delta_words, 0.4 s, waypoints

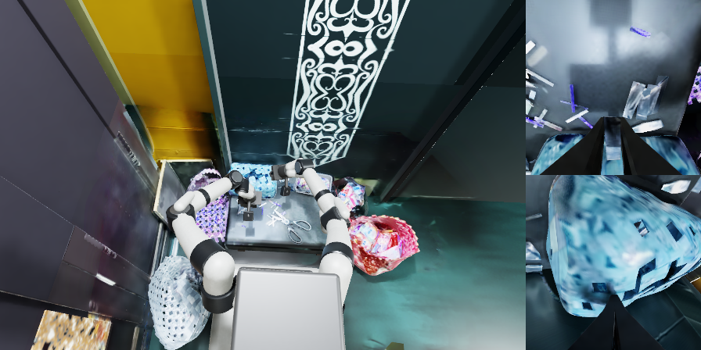R 40 1227 724, -56 77 30, -82 -45 -36, 0. L -55 1273 582, 0 100 0, -100 0 5, 15. Camera 1340, 0 86 51, 100 0 0

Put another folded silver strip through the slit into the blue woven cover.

L left 1 up 17 away 8 tipaway 7 close 4
